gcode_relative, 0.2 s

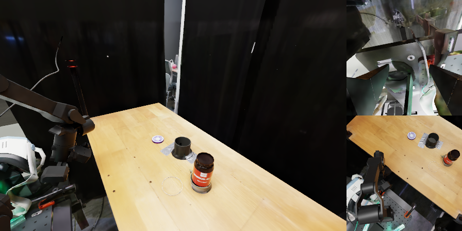R 104 192 43, -36 2 -93, -16 -99 4, 71. Camera 248 -321 485, 49 74 -46, 85 -53 4

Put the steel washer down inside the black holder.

G91 G1 X-5.1 Y-0.5 Z-6.3 A0.0 B-0.5 C1.4 S26.3
